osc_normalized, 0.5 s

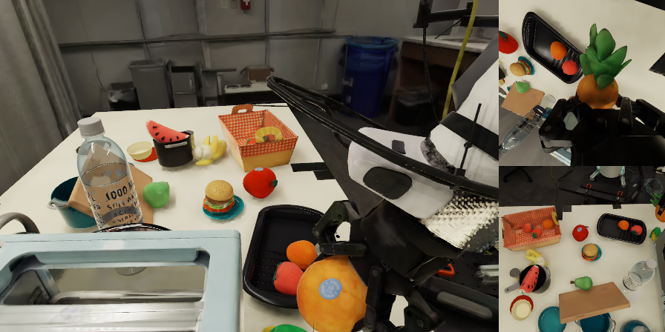R 363 331 129, 40 -6 -92, -58 75 -31, 74. Camera 398 568 439, 23 -84 -50, -97 -25 -2

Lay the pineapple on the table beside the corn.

[-0.126, 0.305, -0.354, 0.009, 0.003, -0.003, 0.24]
